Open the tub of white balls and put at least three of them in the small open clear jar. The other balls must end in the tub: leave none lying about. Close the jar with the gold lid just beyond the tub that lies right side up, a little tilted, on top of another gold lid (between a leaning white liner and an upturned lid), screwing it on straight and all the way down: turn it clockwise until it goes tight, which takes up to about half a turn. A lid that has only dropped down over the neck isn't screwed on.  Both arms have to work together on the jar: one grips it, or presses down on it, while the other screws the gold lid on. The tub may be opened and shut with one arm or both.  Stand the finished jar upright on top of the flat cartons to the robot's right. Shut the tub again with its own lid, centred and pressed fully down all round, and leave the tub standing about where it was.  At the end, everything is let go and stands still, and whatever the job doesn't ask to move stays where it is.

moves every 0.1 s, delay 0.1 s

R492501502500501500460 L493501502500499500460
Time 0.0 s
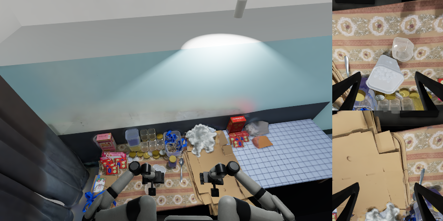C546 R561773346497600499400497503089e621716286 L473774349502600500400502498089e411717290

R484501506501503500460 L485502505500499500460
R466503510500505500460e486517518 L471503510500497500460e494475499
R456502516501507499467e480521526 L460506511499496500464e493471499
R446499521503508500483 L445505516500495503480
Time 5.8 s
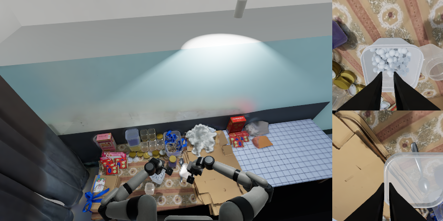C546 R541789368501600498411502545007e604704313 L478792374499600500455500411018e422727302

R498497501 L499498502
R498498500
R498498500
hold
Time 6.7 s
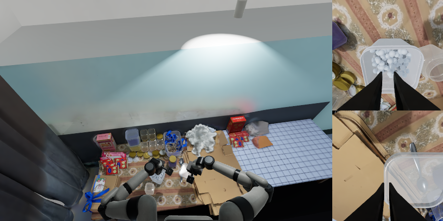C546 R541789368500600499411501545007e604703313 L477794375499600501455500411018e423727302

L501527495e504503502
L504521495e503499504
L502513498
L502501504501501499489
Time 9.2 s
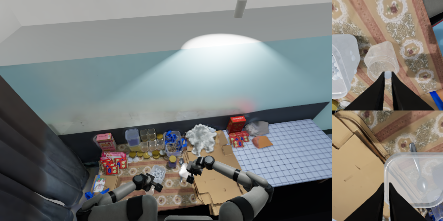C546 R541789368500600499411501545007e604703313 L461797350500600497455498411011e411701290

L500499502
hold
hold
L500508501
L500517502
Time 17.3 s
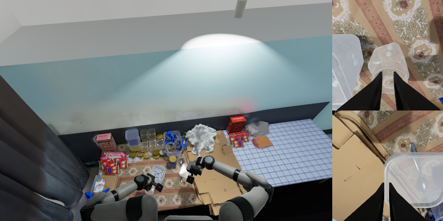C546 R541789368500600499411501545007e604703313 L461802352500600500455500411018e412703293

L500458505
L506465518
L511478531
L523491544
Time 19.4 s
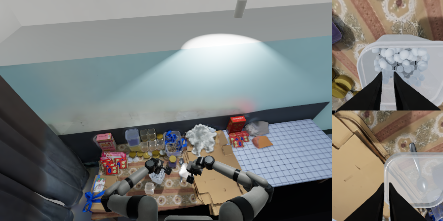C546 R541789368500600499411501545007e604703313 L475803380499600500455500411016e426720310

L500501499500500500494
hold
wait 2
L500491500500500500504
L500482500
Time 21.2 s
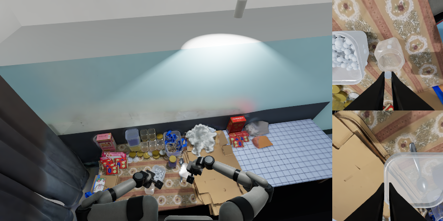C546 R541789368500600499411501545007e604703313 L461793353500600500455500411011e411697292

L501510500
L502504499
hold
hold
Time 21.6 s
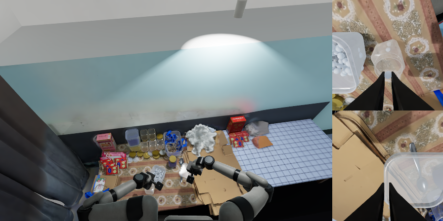C546 R541789368500600499411501545007e604703313 L461796352500600500455500411011e412700292

hold
L500510499
L500518499
L500521497
L502518497
L501509500500500500514
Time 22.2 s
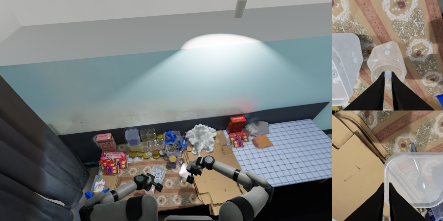C546 R541789368500600499411501545007e604703313 L461802352499600500455500411011e412703293

L501503500500500499509
L500500500500500500506
hold
hold
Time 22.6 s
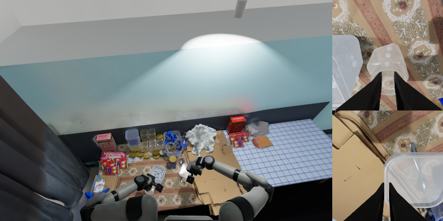C546 R541789368500600499411501545007e604703313 L461803352500600500455500411020e412704293

hold
L500491500
L500482500
L500466501
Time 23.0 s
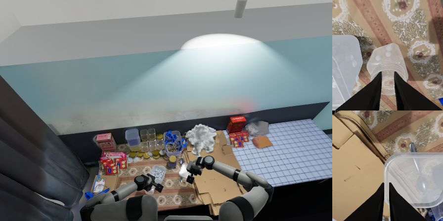C546 R541789368500600499411501545007e604703313 L461802352500600500455500411020e412703293

L499454504501499500500
L498461514501494498500
L497474523501488496500
R491499500 L500488537501480493540
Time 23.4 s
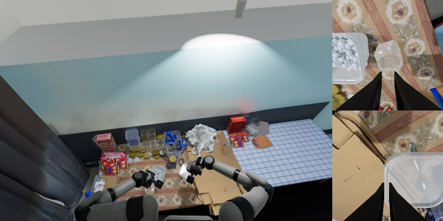C546 R541789368500600499411501545007e604704313 L462789354503600499459501409020e411696292

R482498500 L503495546502474489540
R463495499 L506497556503469486534e509524523
R449492499 L508499558502467485515
R436490498 L509499559501467485506
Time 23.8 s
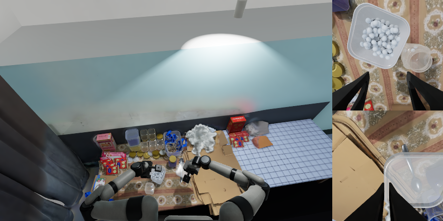C546 R532787369500600499411501546007e600706317 L462787372518598504498505400063e414702298

R432491498 L511495563503468485500
R431492498 L510499559502467485500
R432492498 L510503556501467484500
R439493497 L511502556501467484500
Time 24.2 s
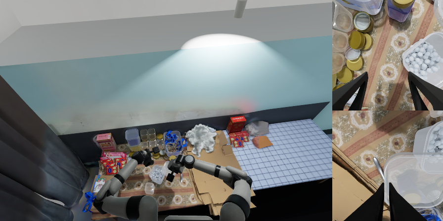C546 R506782369499600499411500546007e585711326 L464786397532593519545503411066e422716308

R446494496 L512500557501467484500
R466506498e468497510 L513503549501472486500
R480517498e477496506 L513507541501477488500
R493520499 L510521525500485492500
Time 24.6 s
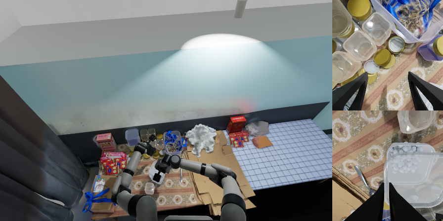C546 R488782368500600499410500544007e571714331 L466787418537586537578493438066e436728318

R497516502 L507531515500491495500
R498510500 L504537507501497497500
R499507499 L501540502
R499504499e497493502 L501530500
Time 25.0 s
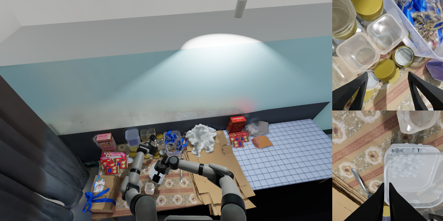C546 R487786369500600499411501545007e568714332 L468799424538583541584488448066e446733322

R499503500e496491502 L502519500
L502506503
R499500502 L501500502
L501496502
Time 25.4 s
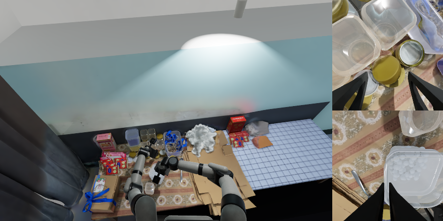C546 R487788368500600498410501544007e567712332 L467808423537584540585487448066e449735323

L501496503
L500496502
L501496502
L500497502
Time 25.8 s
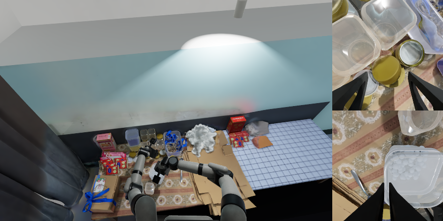C546 R487788368500600499411501545007e567712332 L467808423538583540585487448066e449735323

L501497502
L500498501
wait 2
R500506499 L503506502
R501512498 L505512504
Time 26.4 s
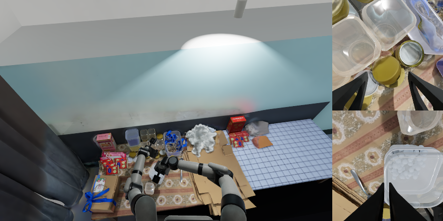C546 R487788369500600499411500545007e567712332 L468807424538583541584487448066e450734323

R501515497 L506517503
R501516496 L505518501
R500513497 L503514501
R500511497 L503511501
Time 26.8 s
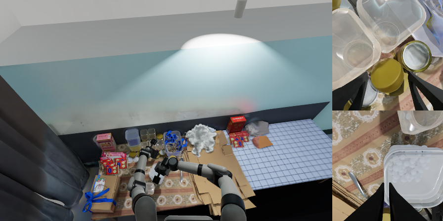C546 R487792369500600499411500546007e566714332 L469813425538583541585487448066e454734326

R500507497 L503506501
R501505498 L503502500
R502503498500499499515 L502500500500500500478
R501502498500499499515 L500501500499500501479
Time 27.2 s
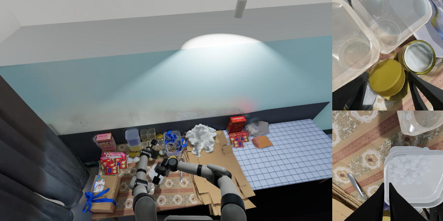C546 R487793369500600499411500546008e566714332 L469815425538583541584487448062e457733328

R501496499500499499513 L499502499499500501488
R501489499 L501500500500500500488
R491489503 L499491498500500500488
R481491507 L498481497
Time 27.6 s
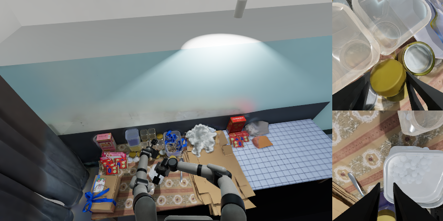C546 R486792369500600499411501545021e565714332 L470814426538583541584487448057e456732328

R473496511 L493464495
R471500510 L490453493
R481507505 L485448490
R491512499 L481450487
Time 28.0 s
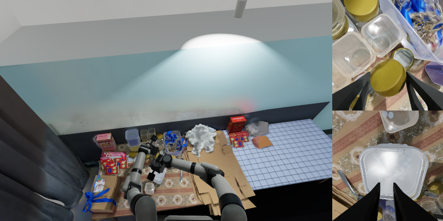C546 R477790374500600500411500545021e556714333 L470797424540582541584486447057e446732322

R498514497e493502499 L467468474
R501514499e495501499 L455485463
R501509498 L441499452497498502490
R499503498 L439503448497498502490
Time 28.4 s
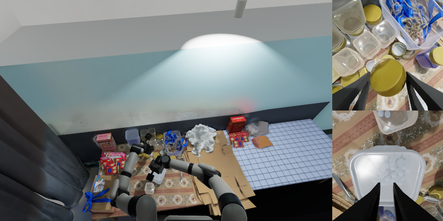C546 R476795375501600499411501546021e553715333 L459781415540582542583487446057e431730312

R499491498 L450503442499500502490e464502443
R500481498 L458504438500502502490e469502437
R501471496499502502500 L479513428500505502490
R504467495497507504500 L493519423500506503490
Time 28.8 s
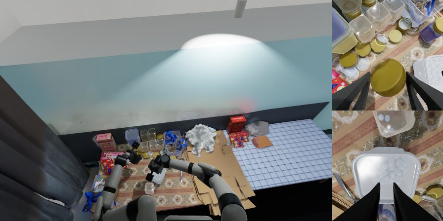C546 R475791373499600499411500545021e554714333 L440777395538581544583491446057e417731289

R509478491493517510540 L507522421501507503490
R512490486490525515540 L510525420501507503490
R515500481487530518540 L513524426500507501490
R517503479486531518534 L511520436500505500490
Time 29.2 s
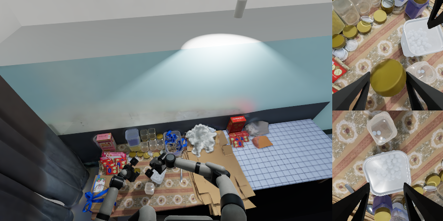C546 R477781369481598492427491568060e566715332 L441780367539580545577498437057e416735261

R515500480487531519523 L505513457501503500490
R513500479487531519509 L502508473
R511502477487531520500 L499504487
R510504476488530521500 L499500496
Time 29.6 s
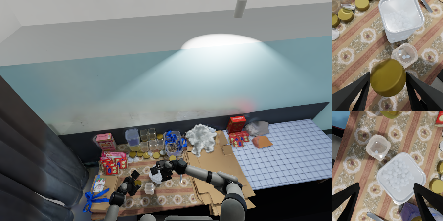C546 R481780362451587492467490594088e581728322 L444784351541580544575499433057e423739243

R506508475491529524500 L498500499e506507498
R502512473495529525500 L498501499e506507498
R496519469499527526500
R490519469503525528500 L498500501
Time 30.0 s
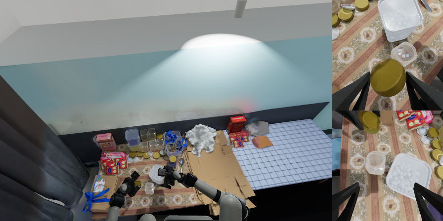C546 R482781355425565514512492599088e588748299 L443784350541580545574499433057e425740242

R489519471506526529500 L498500501
R490519473508526528500
R490521473507524525500
R495518482502513513500e487507470 Le501501500
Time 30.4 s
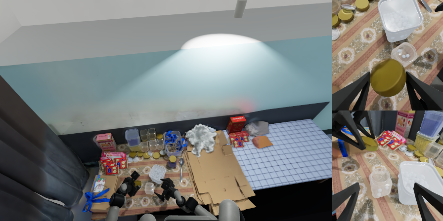C546 R477787346417528549549493587088e584761269 L443784351541580545574500433057e425740242

R493508486503513514500
R498497500506510510500e489504492 Le501501500
R497505494500504504500e497501500 Le500501500
R499501495e507497510 Le500500500
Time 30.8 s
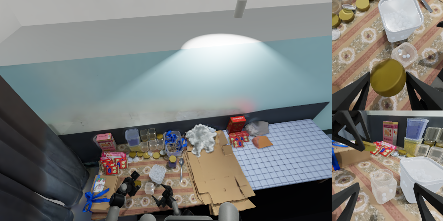C546 R475791342423513563563499577088e577764260 L443784351541580545575500433057e425740242

R500499499502502503500
R500502497502502503500e499500503 Le500500500
R498504494e502499506 Le500500500
R498498497e505497512 Le500500500
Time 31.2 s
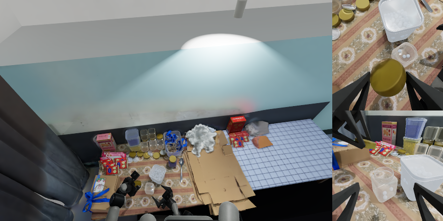C546 R475792341425511565565499576088e578763262 L443784351541580545575500433057e425740242

R499499498502503504500
R500501499502503503500
R498503496
R499498498
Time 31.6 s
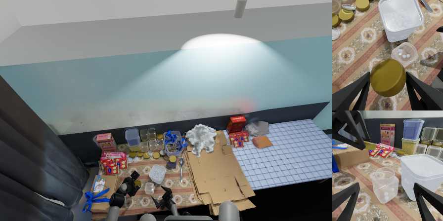C546 R475792341426508567567501574088e578763264 L443784351541580545575500433057e425740242

R499498499
R499498499
R499498499
R499498499
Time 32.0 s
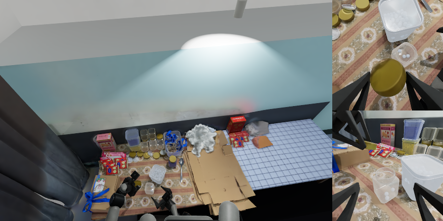C546 R475792341426508567567500574088e578764264 L443784351541580545575500433057e425740242

hold
R496506502
R496506502e496501507 Le500500500
R494512504
R496508503e497501510 Le500500500
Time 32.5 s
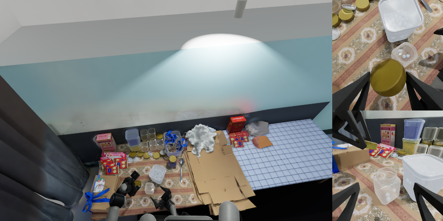C546 R473794341426507567567501574088e576764265 L443784351541580545575500433057e425740242

R490519508
R485528514
R489522511e481505511 Le500500500
R488514511
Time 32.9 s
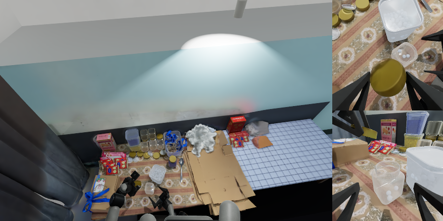C546 R469802344426508567567501574088e570766269 L443784351541580545575500433057e425740242

R483515513
R488513510e483502513 Le500500500
R489507513
R493502510e493499514 Le500500500
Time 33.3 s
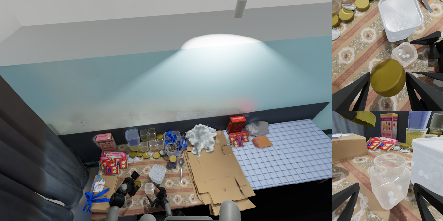C546 R464807347426508567567501574088e563767273 L443784351541580545575500433057e425740242

R489506511
R490505513
R492503508e490499510 Le500500500
R493501508
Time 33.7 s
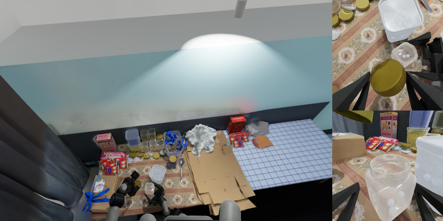C546 R460809351426508567567501574088e558767277 L443784351541580545575500433057e425740242

R497503506500499500462
R498501503500500500462
R501501501500500500475
R501502500499500500475
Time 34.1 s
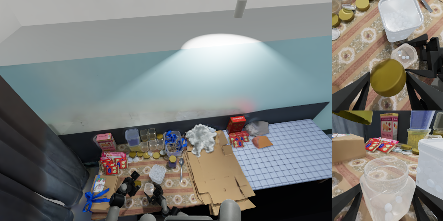C546 R459809352426507567567501574076e557767279 L443784351541580545575500433057e425740242

R501502501499500500475
R501502501
R501502501
R501502500
hold
R497494500
R494486501500499499490
R495487501e503499502 Le500500500
R486483501501498501490
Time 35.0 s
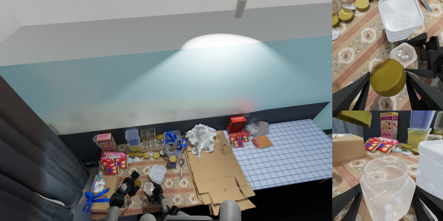C546 R457807353426508566567501575076e557767280 L443784351541580545575500433057e425740242

R490491501e497499504 Le500500500
R482482501501498501490
R482484502
R482485503501498501490
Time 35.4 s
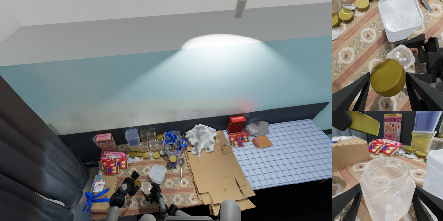C546 R453804353424509564565501576076e556766281 L443784351541580545575500433057e425740242

R490491502
R496496499
R498499497
R498498497
